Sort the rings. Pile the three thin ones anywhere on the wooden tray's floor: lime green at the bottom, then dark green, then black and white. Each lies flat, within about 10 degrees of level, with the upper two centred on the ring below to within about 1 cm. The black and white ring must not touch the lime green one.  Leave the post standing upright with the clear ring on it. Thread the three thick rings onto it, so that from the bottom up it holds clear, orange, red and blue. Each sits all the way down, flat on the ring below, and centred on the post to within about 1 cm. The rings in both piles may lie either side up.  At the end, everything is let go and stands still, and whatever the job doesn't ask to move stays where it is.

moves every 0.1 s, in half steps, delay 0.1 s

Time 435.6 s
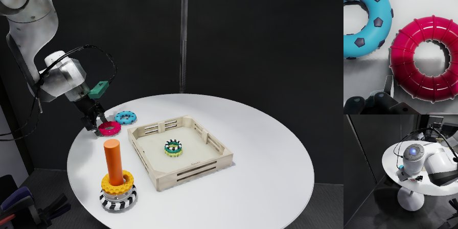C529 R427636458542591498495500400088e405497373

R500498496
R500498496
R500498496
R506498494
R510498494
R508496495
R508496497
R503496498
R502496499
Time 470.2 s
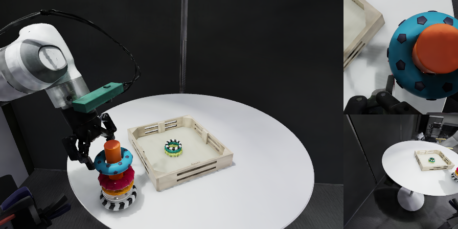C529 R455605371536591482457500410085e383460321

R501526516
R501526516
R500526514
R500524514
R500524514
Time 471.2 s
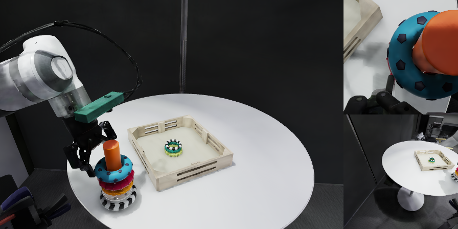C529 R454610371536592482457499410085e389461323

R501506513
R502506511
R502504506
R502502503
hold
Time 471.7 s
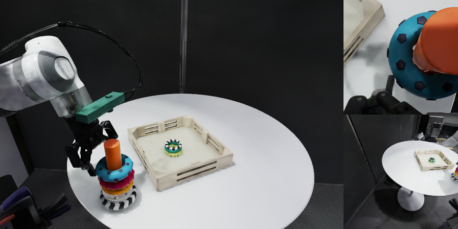C529 R454611373536592483455501411085e391461324

hold
R502496496
R501496494
R501496494
R501496494
R501496497
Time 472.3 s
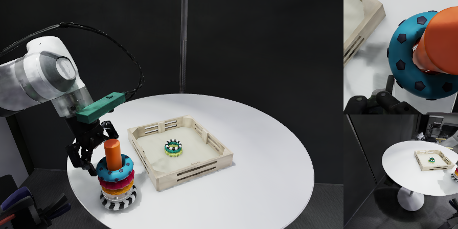C529 R455611373535592482455500411085e391461324

hold
hold
hold
R500496500500500500514
R499498498
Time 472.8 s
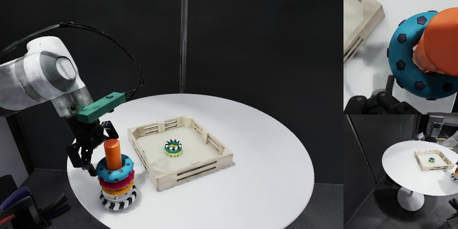C529 R455611373536592482455500411084e391461324

R497498499
hold
R488484503
R477468508
R464440514
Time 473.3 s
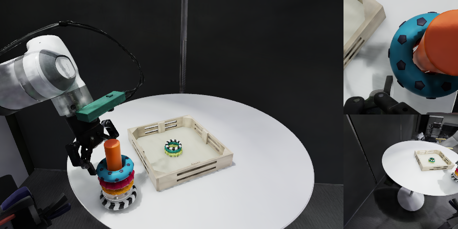C529 R455610374536592482455500411088e389461324

R455418515
R451396512
R452382507500496496500
R459384502
R466392498
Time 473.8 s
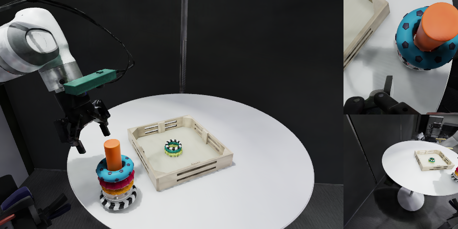C529 R448595379535592481454499411088e373460317

R475410495
R481426493
R488456493
R492480495
R494496499502498506500
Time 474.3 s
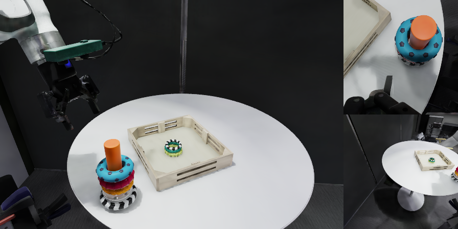C529 R444578379539590481455501411088e359461306

R496506498502500506500
R496508498502500506500
R496508498502500506500
R496506500502500506500
R496506500
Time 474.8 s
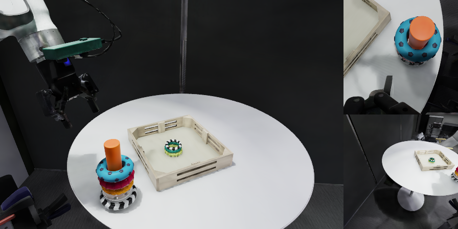C529 R444578378538591482455501411088e359462305

R498504501
R498504501
hold
hold
hold
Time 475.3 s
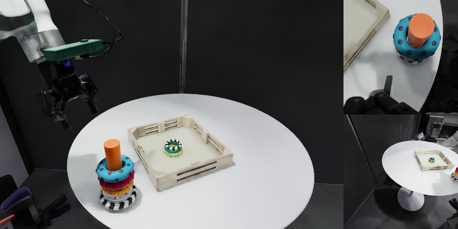C529 R443579378536592482455500411088e359461304

hold
hold
hold
hold
hold
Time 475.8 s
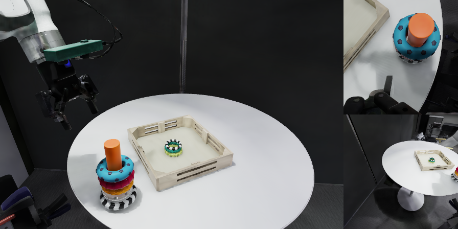C529 R443579378536592482455500411088e359461304

hold
hold
hold
hold
hold
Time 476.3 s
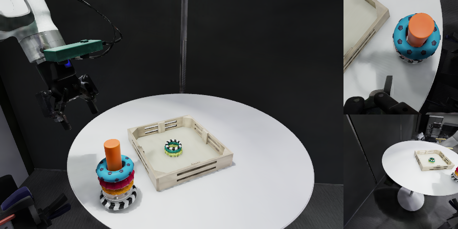C529 R443579378536592482455500411088e359461304

hold
hold
hold
hold
hold
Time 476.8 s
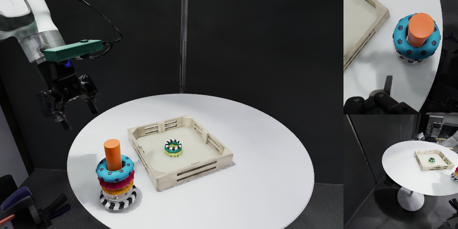C529 R443579378536592482455500411088e359461304

done
